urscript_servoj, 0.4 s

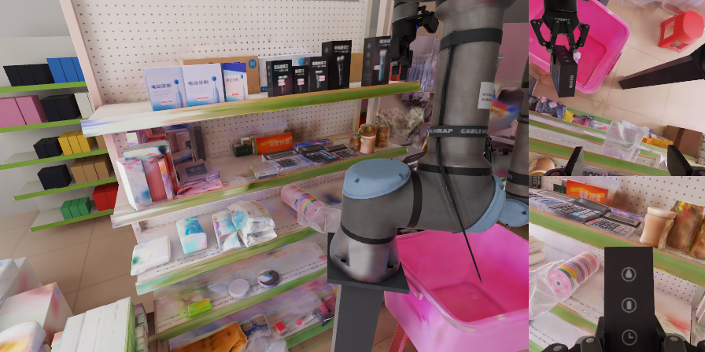R joints -51 -144 -134 76 108 -19, 470 19 -266, 50 80 -33, 87 -46 19, 40. L joints -90 -107 -64 -120 91 -238, 510 171 51, -35 1 -94, -79 54 30, 74. Camera -504 397 146, 88 22 -43, 23 -97 -5
servoj([-0.8846, -2.5047, -2.3357, 1.3347, 1.8815, -0.3295]) # right
rq_move(140) # right
servoj([-1.5696, -1.8625, -1.1168, -2.0860, 1.5853, -4.1459]) # left
rq_move(40) # left

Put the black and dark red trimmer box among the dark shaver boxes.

servoj([-0.7633, -2.4398, -2.1793, 1.5554, 1.7883, 0.1827]) # right
rq_move(254) # right
servoj([-1.6735, -1.9162, -1.1077, -1.9918, 1.6180, -4.2829]) # left
rq_move(38) # left
